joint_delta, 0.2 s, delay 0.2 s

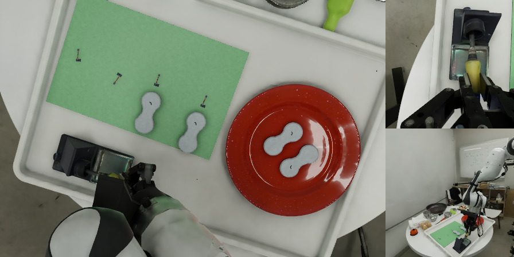R joints -2 35 9 -128 69 158 43, 507 102 71, 10 45 -89, 97 -23 0, 18. Camera 725 -34 855, -15 2 -99, 2 -100 -3

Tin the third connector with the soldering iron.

R476458485457507492491483
